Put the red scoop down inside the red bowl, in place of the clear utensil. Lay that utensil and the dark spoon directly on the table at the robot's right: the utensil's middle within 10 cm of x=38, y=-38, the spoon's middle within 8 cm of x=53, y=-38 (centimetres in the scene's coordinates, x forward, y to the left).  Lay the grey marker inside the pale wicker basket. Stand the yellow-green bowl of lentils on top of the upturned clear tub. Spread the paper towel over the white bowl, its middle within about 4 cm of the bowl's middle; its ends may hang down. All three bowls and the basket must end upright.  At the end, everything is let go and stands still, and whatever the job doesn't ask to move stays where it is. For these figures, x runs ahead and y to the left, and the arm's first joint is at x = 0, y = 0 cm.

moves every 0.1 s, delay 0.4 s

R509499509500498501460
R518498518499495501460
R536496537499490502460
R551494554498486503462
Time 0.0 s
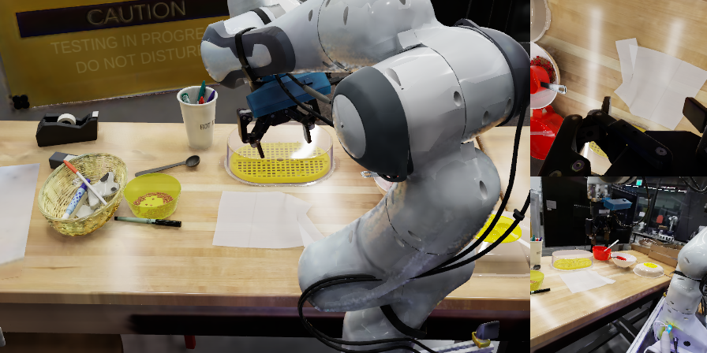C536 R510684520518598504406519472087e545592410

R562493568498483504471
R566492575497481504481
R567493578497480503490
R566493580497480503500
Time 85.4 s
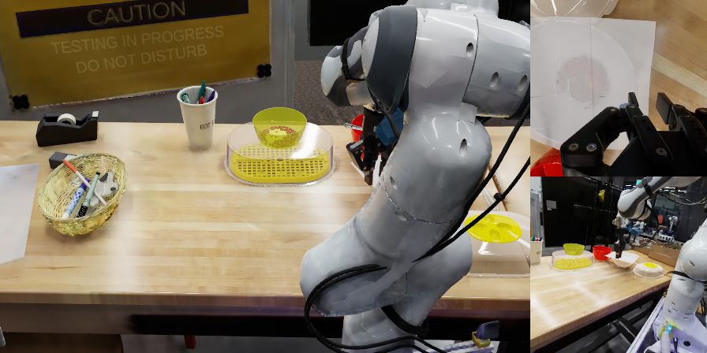C536 R556709534501600500410501457030e556590426

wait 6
R500490500
R500479500
R505457502
R508438502
R519427506
R530424509
R533436509
R533449509
R523470505
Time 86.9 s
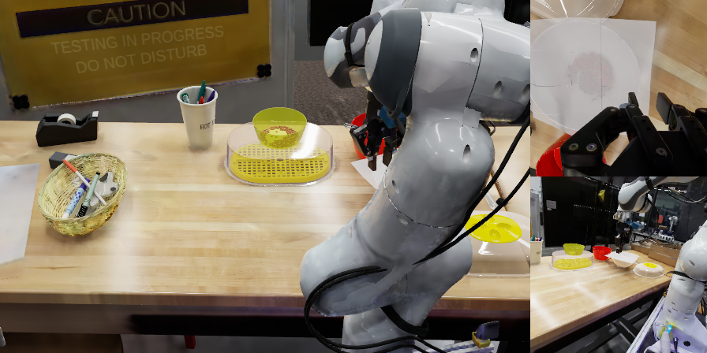C536 R558699536501600499410501457030e556591424

R513485501
R507496499
R504500498
R504501498
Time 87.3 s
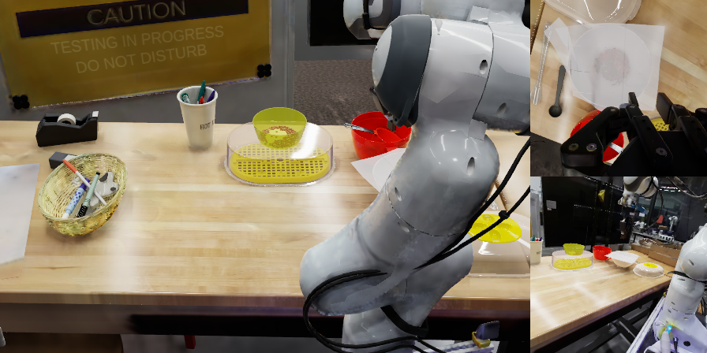C536 R566680539500600501410501456030e558591420

R504500498
R504499498
R503498499
R501499499
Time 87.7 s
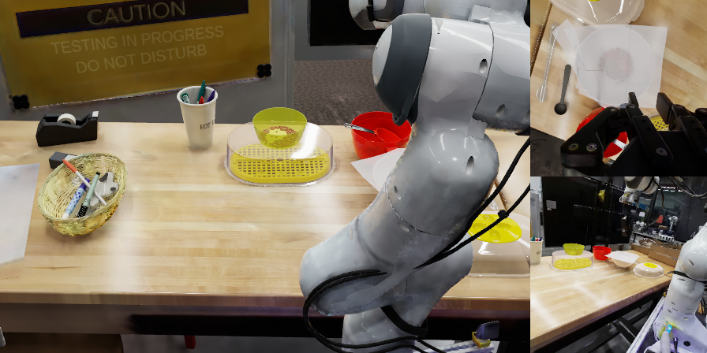C536 R567678540500600501410501456030e558591421

hold
hold
hold
hold
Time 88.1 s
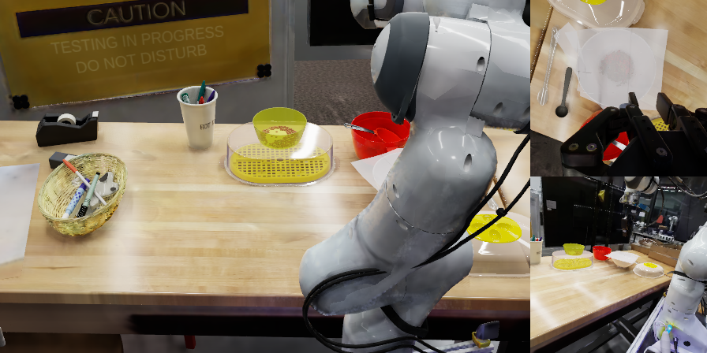C536 R569678540501600500410500457030e557591421

hold
hold
hold
hold
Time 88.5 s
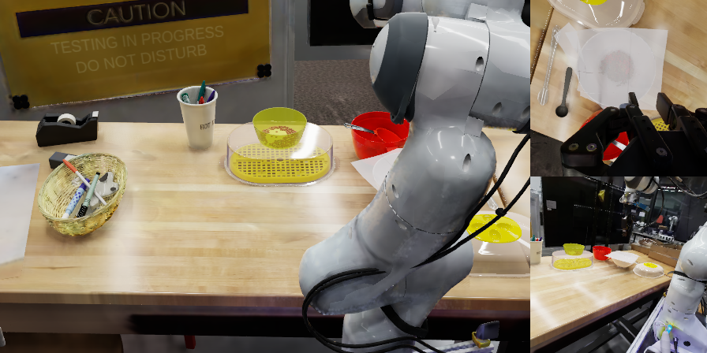C536 R568678540501600500410501456030e557591421

hold
hold
hold
hold
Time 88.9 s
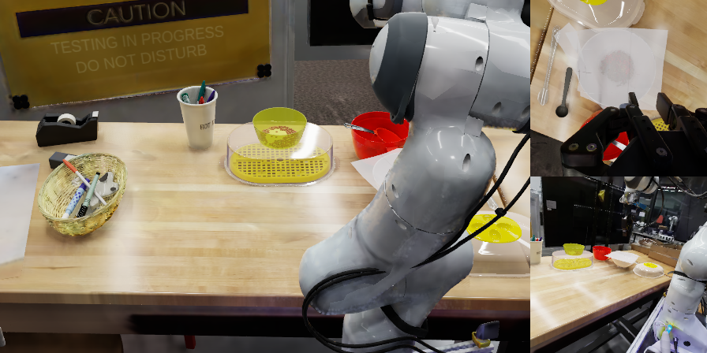C536 R568678540501600500410501457030e557591421

hold
hold
hold
hold
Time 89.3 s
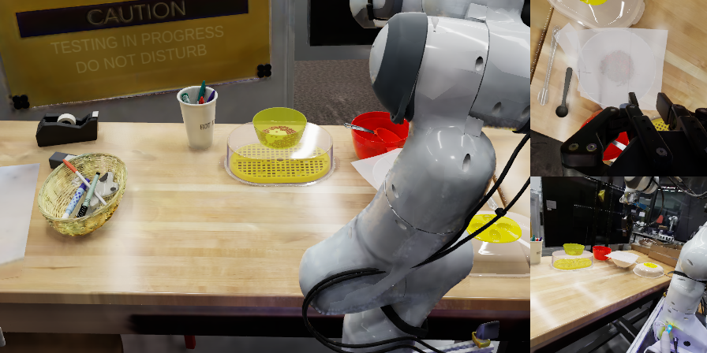C536 R568678540501600500410501457030e557591421

hold
hold
hold
hold
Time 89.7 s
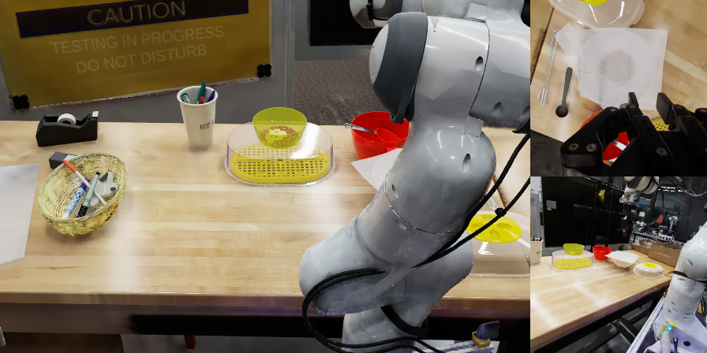C536 R568678540501600500410501457030e557591421

done
